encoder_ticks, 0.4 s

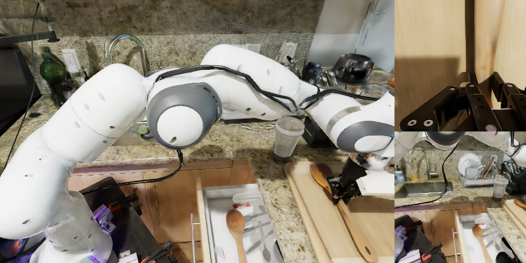R joints -26 50 -10 -65 9 114 -87, 642 -412 215, -1 1 -100, -76 65 1, 25. Camera 53 -447 779, 51 61 -61, 77 -64 0
1748,2621,1934,1311,2150,3341,1059,25

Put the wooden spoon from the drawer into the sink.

1745,2654,1935,1353,2148,3338,1058,50
